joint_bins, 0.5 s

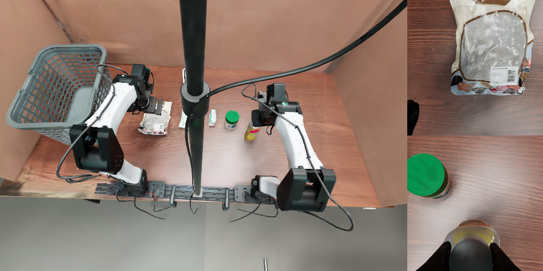R joints 0 70 58 -54 -4 -8, 286 -236 183, 43 6 -90, 15 -99 1, 30. L joints -3 85 71 -62 -8 -3, 312 247 177, 26 11 -96, 0 -99 -12, 99. Camera -159 -11 880, 45 0 -89, 4 -100 2

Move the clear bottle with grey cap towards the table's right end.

96 163 153 139 121 118 62 128 128 128 128 128 128 255
